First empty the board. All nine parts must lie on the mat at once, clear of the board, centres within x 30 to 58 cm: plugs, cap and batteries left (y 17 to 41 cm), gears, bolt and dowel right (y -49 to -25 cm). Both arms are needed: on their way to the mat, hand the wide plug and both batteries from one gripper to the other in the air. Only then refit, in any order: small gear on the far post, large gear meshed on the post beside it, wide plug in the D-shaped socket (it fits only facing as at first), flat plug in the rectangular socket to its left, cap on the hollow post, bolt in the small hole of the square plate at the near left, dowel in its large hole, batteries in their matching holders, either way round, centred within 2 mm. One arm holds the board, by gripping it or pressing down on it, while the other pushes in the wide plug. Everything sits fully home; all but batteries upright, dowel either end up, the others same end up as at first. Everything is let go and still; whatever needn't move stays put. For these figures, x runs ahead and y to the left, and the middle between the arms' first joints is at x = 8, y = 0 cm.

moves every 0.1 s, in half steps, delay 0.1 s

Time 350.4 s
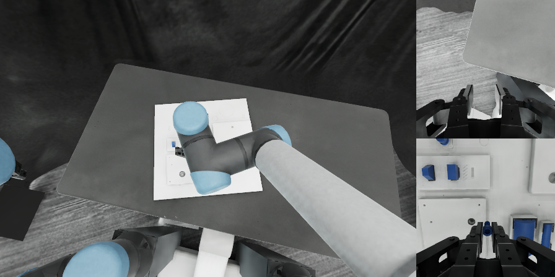C567 R483675305500600501600500506011 L376626281500600500600500507029

R473512492
R488508496
R495506496
R497504498
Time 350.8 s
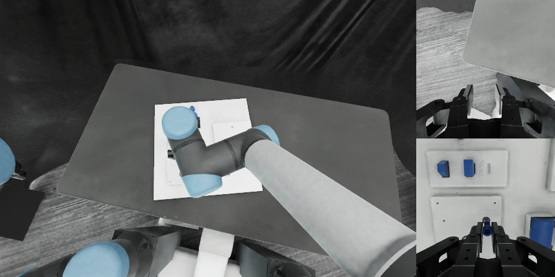C567 R478676303500600501600500506011 L376626281500600500600500507029

R500504497
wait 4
R500502500
R500504500
R500506500
R501508498
R501508498
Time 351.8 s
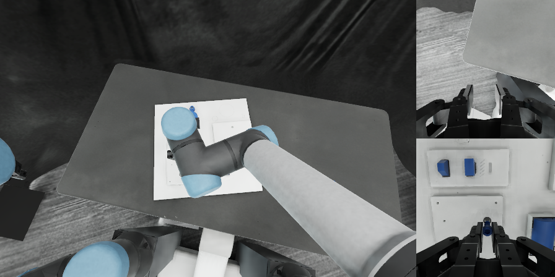C567 R478677303500600500600500506011 L376626281500600500600500507029

R501508498
R501510498
R501508498
R501508498
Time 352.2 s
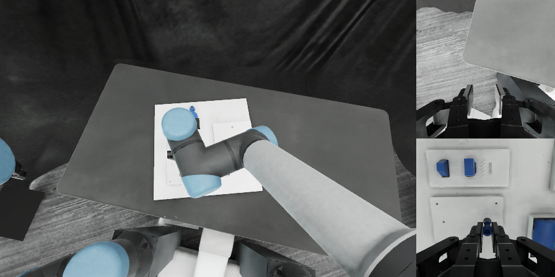C567 R478678303500600501600500506011 L376626281500600500600500507029

R501508498
R501508498
R501508498
R502508497
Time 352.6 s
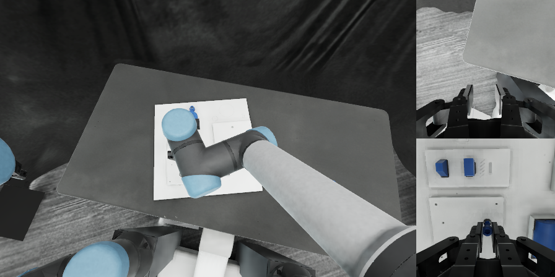C567 R478679303500600501600500506011 L376626281500600500600500507029

R501508496
R501508496
R501506498
R501506498
